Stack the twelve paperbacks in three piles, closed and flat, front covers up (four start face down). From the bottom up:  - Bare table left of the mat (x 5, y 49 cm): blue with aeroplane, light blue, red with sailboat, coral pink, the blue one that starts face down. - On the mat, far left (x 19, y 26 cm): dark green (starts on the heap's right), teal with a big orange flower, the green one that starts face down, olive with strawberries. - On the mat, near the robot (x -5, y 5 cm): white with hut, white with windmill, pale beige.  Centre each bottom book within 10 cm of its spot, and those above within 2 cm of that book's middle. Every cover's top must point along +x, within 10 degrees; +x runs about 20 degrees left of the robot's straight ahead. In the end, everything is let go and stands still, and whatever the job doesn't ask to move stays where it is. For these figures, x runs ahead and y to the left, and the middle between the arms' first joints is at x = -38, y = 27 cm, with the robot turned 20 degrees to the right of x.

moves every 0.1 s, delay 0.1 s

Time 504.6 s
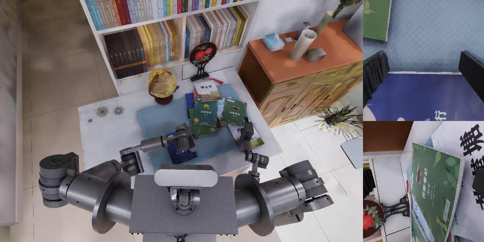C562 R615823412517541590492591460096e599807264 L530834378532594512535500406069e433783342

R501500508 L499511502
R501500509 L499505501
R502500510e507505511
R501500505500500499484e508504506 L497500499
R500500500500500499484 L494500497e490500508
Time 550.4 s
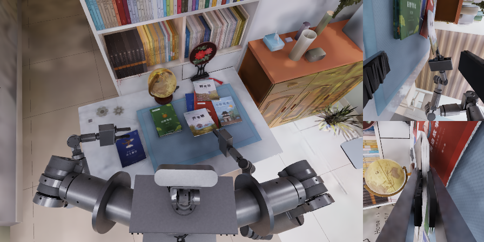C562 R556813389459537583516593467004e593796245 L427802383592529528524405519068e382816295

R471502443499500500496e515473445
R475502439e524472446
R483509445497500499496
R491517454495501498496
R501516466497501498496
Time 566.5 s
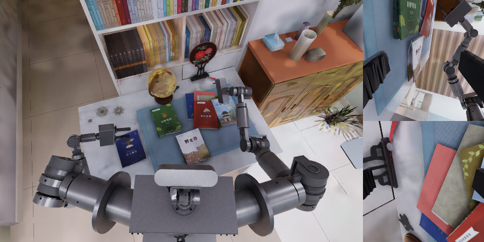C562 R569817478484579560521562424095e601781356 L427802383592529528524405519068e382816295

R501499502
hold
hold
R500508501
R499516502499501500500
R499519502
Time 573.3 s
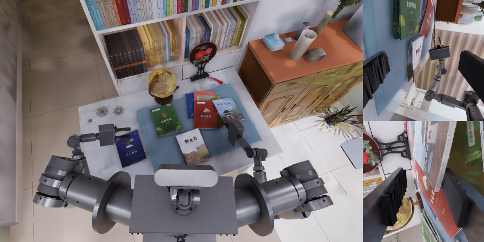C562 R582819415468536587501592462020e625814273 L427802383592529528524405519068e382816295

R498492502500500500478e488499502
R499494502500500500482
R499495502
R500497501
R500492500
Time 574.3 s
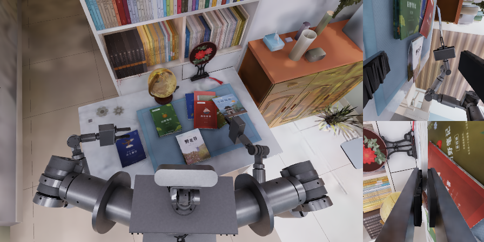C562 R581810416468536587502592462005e620813275 L427802383592529528524405519068e382816294

hold
hold
hold
R491500496502498499496 L508500502499499499500
R483500492504496497496 L516500504499498499500
R468499484506493496496 L525499506499497498500
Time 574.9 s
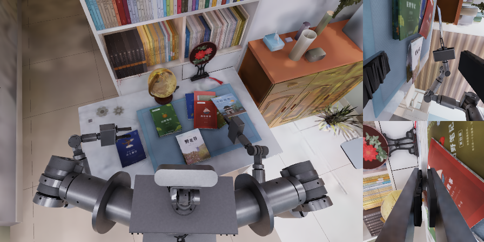C562 R577810415466534588505594465005e620813274 L430802384591528529523405520068e386816294

R455497479507491497496 L532499508498496496500
R450495476501492502496 L534499507498496495494
R448492475497493506496 L534499507498496496494
R447489475496494507496e463491485 L534499507498496496500
R447489475495495507496e458489484 L534498507498497496500e518496491
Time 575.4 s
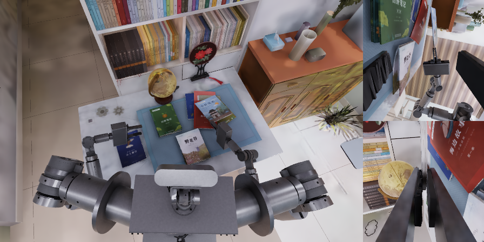C562 R550806402452531582505594468004e613811268 L448801389590523536514404525063e401814290

R447488475495495508496 L534499507498497496500e513497490
R447488475496494508496 L534500507498496496500
R447488475496494508496 L534499507498496496495
R447489475495494507496 L534499507498497496495e511496491
R450489476495495507496 L534499507498497496500e503498492
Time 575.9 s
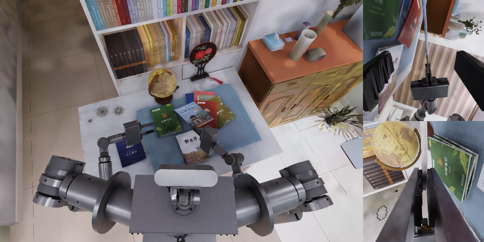C562 R518800387438529573494591458004e596806262 L469801394589517543504404529059e412811285

R453489478496495507496 L533501506498497497500
R467492485497496505496e495499502 L531501508498497497491
R481495491498498503496e502503506 L528500509498498498491e501499501
R492498496 L525501509499499499488e489503506
R498499499 L522505509500500500489
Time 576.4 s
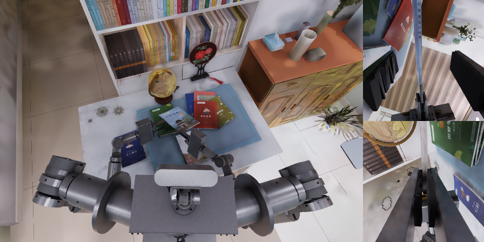C562 R505797382433528569491589454004e592804262 L484802398587515546499405532044e414810285

L518503509500500500489
Re510507508 L515501507500500500492e489503510
Re510507508 L508501504500500500479e485504507
L501502500500501501480
L500500500500500500494
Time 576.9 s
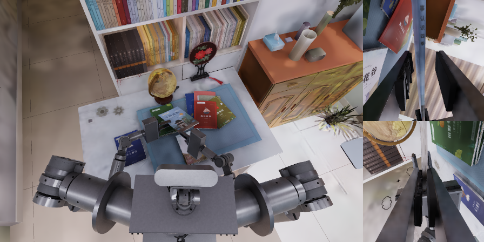C562 R505796382433528569491589455004e593805263 L489802401587515546499405532018e412811288

hold
hold
hold
L500500500500500500483
L500500500500500500483
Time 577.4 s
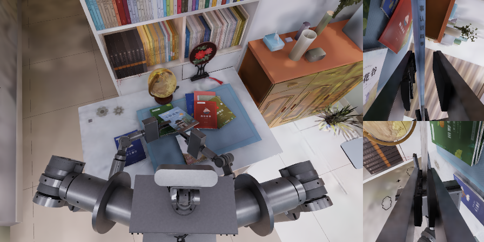C562 R505796382433528569490589455004e593805264 L489803401587515546499405532007e412811288

L500500500500500500494
L500500500500500500494
L500500500500500500494
R500500500500500500514
hold
R500500500500500500494
R500500500500500500490
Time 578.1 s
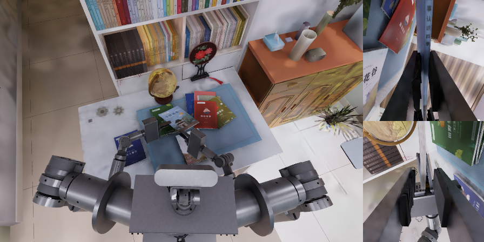C562 R505797382433528569491589455008e593805264 L489803401587515546499405532007e412811288

hold
hold
hold
hold
R500500500500500500517
R500500500500500500517
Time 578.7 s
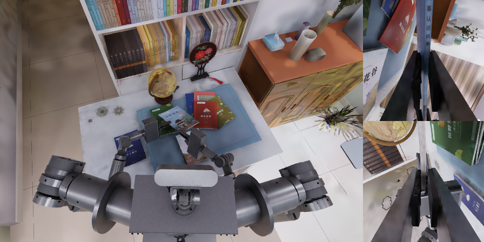C562 R505797382433528569491589455020e593805264 L489803401587515546499405532007e412811288

hold
hold
hold
hold
R504498496500500500518
R508497492500500500518
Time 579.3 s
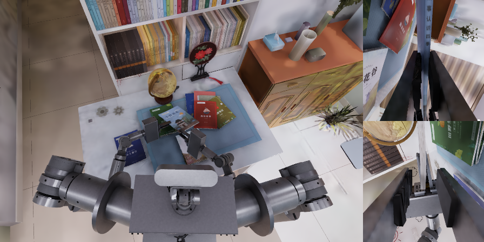C562 R506796380433528569491589455039e595806262 L489803401587515546499405532006e411811288

R512496488500500500522 Le484504503
R515495485500500500518e517503490 Le479505504
R509498491e512503496
R502501499
hold
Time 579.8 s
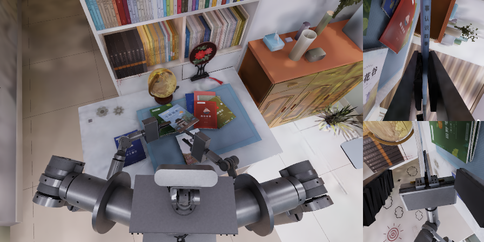C562 R510795376433528569490589455060e599806259 L489803401587515546499405532005e408812289

hold
hold
hold
hold
hold
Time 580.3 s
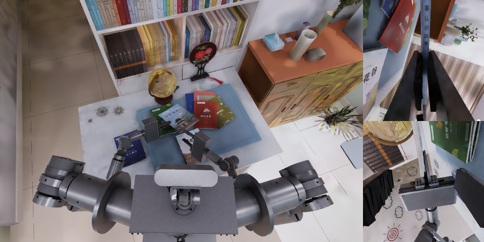C562 R510795376433528569490589455060e598806259 L489802401587515546499405532005e406812289

hold
hold
R505502504501503498536 L493500497501501501496
R510504508501505497536 L486499494502503502496
R521508518500510495511 L471500487503506505496
R531512527501516492500 L457501482504508508496
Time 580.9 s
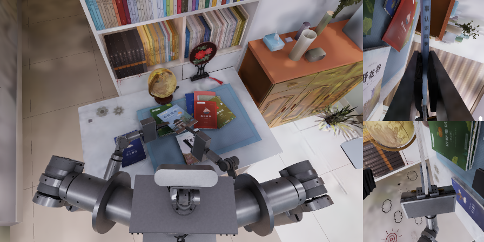C562 R516797381441531575492590457095e594803257 L482802397589517542504405530005e397813290

R535514531501519490500 L449501480505509509496e443505507
R539517533501520489500e471483495 L445500478505510509496
R540517534501520490500e472484502 L443502478505510511496
R540515536502520489500 L444501478505510510496
R536514531501519490500 L445501478505510509496
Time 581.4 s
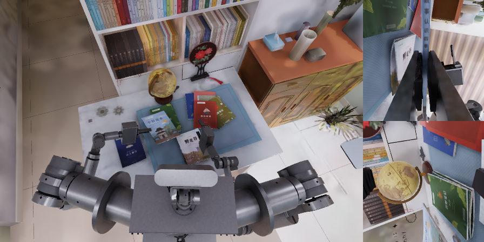C562 R539806400482536592496593463096e579795255 L453802385592530526526405518005e369813293

R531513527500517492500e491504525 L445501478505509509496
R521506521502511494500e498507521 L447506479504507508496e461489492
R512502513502506496500 L450511481503506506496e469490486
R506502505500503498500 L454515482502503503496
Re514513509 L457520483
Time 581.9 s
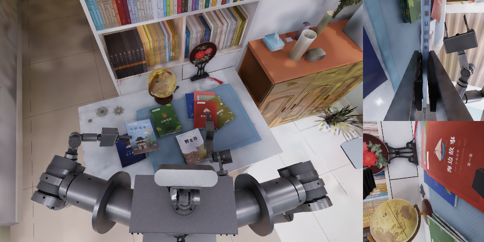C562 R549810409504536593499593464096e573793262 L425806374591539516539408507005e347808288

Re520518511 L460522483
R500498502 L462522484
L473516488
Re516513510 L483510493
Re519515511 L492505497
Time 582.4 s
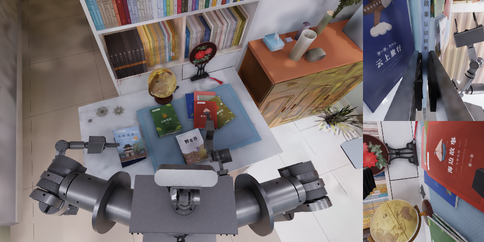C562 R549810409504537593498593463095e577797264 L408816367590540516539408507005e340804277

hold
hold
hold
hold
hold
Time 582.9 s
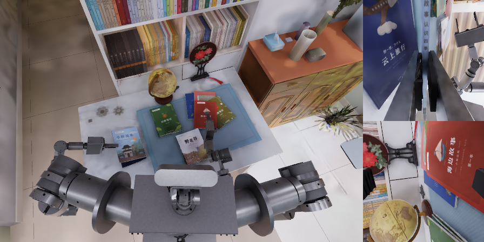C562 R549810409504536593499593464095e580800266 L407816366590540516539408507005e339804276

hold
hold
hold
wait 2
R504506498
R507512497
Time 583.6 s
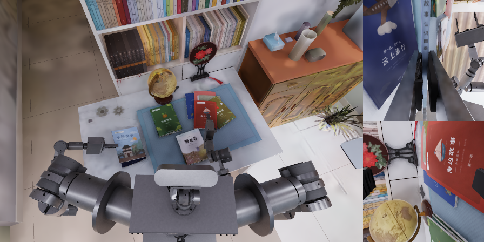C562 R550811409504536593498593464095e584801267 L407816366590540516539408507005e339804276

R514522494e531517502
R520531492e541521502
R516524495
R510516496
R505507498
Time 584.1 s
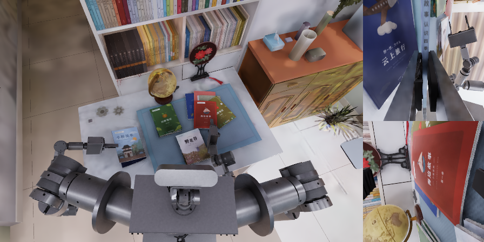C562 R557822406504536593498593464095e594806266 L407816366590540516539408507005e339804276

R502502499e507504503
Re506503504
hold
hold
hold
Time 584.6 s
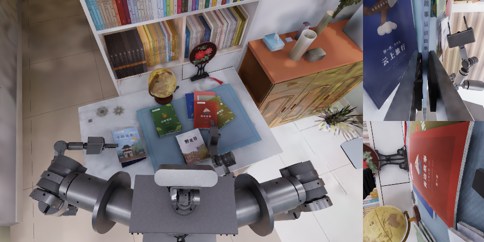C562 R558823406504536593498593464095e598808267 L407816366590540516539408507005e339804276

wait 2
R501504504500496501500 L500505500
R503508507500492501500 L500510500500501500496
R504507508500496499500 L500511500
R502504508 L501510500
R500501509 L501507499499500503514
R500500510 L500504499499500507513
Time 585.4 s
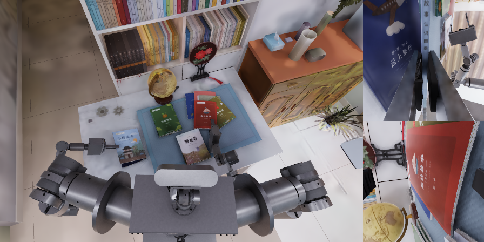C562 R558826411498536593500593464095e603810271 L407822366589543515542410508016e340804276

R500500512 L499507499499500508517
R499500514 L499510499498500507513
R500498507500500500484 L500511499498500507516
R501497500500500500484 L501511500499500507513
R500494498500500500479 L503511500499500507516
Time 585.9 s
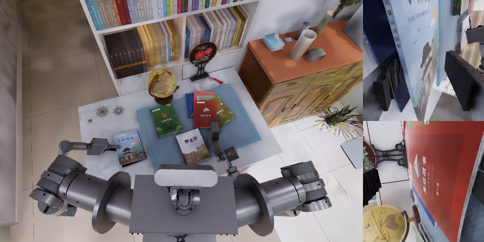C562 R558825414498537593500593463075e602811275 L407827366582556514555417509049e338803278

R500490498500500500482 L505510500498500507513
R500488499500500500479 L506507501498500507516
R500487500500500500482 L506504501499500507513
R499486502501500500478 L500501500500500503509e493497504
R499486503501500500482 L494498499500500500506e491495500
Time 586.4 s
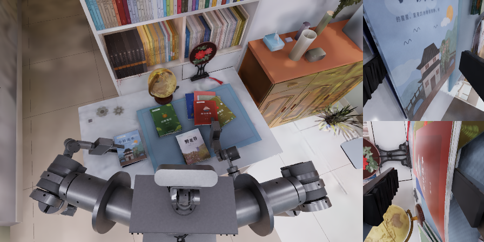C562 R558818414498536593500593464036e602811276 L409830366576564513563423511075e337803280

R500487504500500500478e501502509 L490496498499500501510
R500487505500500500482e501502510 L489494498500500500508
R500489505500499500478 L488487498501500497510
R499491505500499500482 L487481497501500495508
R500494503 L488479498501500492506
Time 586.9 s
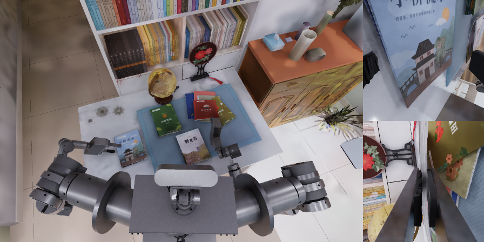C562 R558812416497536593500593464005e601811280 L403823365580559513558419510093e333801279

R500496501 L490479499502500489500
R500493500 L499486503501499493500
R500489500 L508493507500498497500
R500487500 L520488514499496494490
R500487500 L528482520499494491490
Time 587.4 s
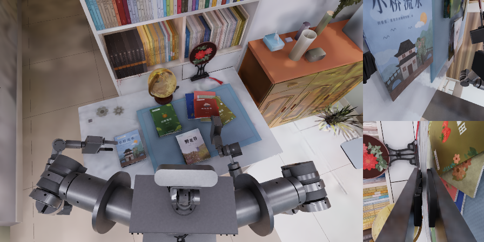C562 R558807416497536593500593464005e600811281 L407815369586547518546412512088e337802280

R500493500 L533478524499494490487
L536477525498494489489
L534478524499494490489
L531480522499494491491
L522486515499496493494
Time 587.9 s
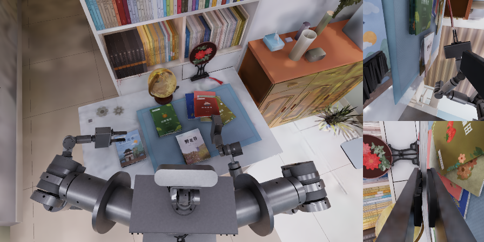C562 R558806416497536593500593464005e600810282 L423804381591533527528406518070e347808286

L514491509500498496500
L506496504
hold
hold
hold
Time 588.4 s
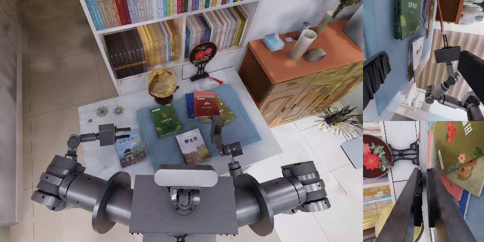C562 R558806416497536593500593464005e604811282 L427802383591529528525405519067e353810288

R484498491504492501496 L508500502500499498500
R469497481508483502496 L516500504499498496500
R461495474505477505496 L525500506499498495500
R453491469501474509496 L532500508500497494500
R456489471501475508496 L534500507500496494500
R459489473502477507496 L534500507500497494500
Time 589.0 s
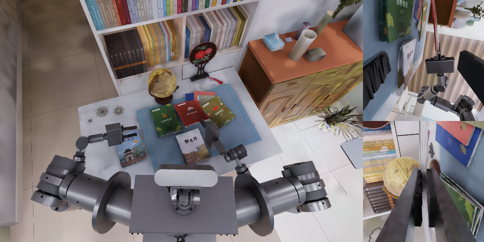C562 R534801402453526585501596472005e622815286 L441802387592521534514403520067e365813286

R472492482501484505496e524500520 L534500507499497493494
R484496490500490503496e512499512 L534500508499497493494
R492498496500496502496 L534500508500497493500
L534499508500496494500
L534499507500497494500
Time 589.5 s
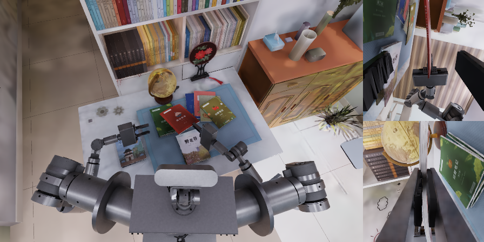C562 R525799397438521575500596473005e632815294 L461802392591508540499402522062e384815283

L534499507500497493500
L533500508499497493494
L533500507499497494494
L531499508500497496492
L528499509500498496494
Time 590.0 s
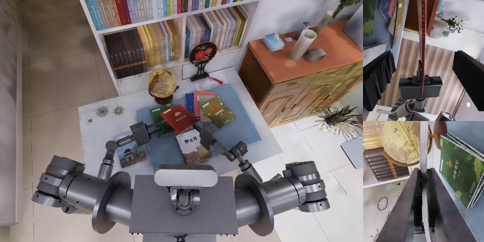C562 R525799397438521575500596473005e632815294 L479802396589499546487403523052e398814283

L525499510500499497488
Re496500494 L523499510500500499489
Re496500493 L519499509500500500490e501500513
L515499508500500500492e496501512
L508500503500501500479
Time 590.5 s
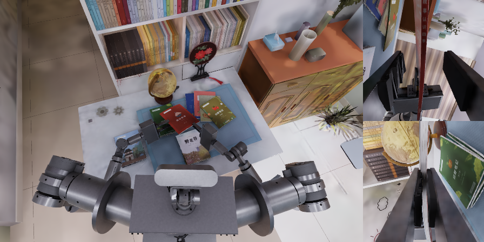C562 R525799396438521575500596473005e631816293 L489802401589497546485404523029e403813287

L502499501500500500480
L500500500500500500494
hold
hold
hold
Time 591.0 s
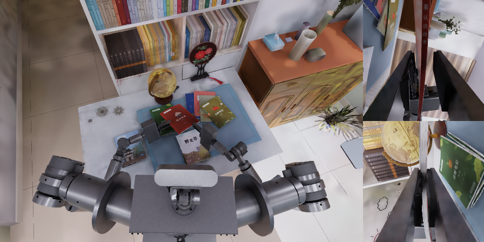C562 R525799397438521575500596473005e631816293 L489802401589497546485404523017e403813288

L500500500501500501483
L500500500501500501483
L500500500500500500495
hold
hold
R501500500501500500514
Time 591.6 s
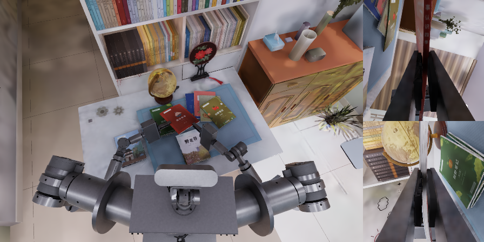C562 R525799397438521576500596473009e631816293 L489802401589498546486404522005e403813288

hold
R500501500499500500495
R500500500500500500490
hold
hold
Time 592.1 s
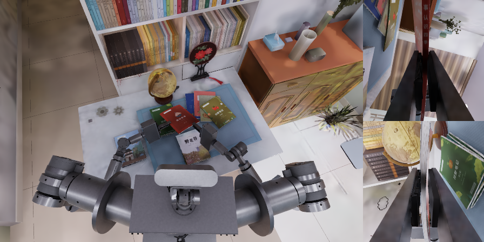C562 R525799397438521576500596474007e631816292 L489802401589498546486404522005e403813288

hold
hold
R500500500500500500517
R500500500500500500517
hold
hold
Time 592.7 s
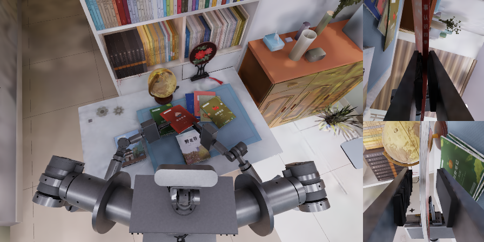C562 R526799397438521576500596474023e632816292 L489802401589498546486404522005e403813288

hold
hold
R504499495500500500518
R507498491500500500518
R511497487500500500522
R514496484500500500518 Le490502503
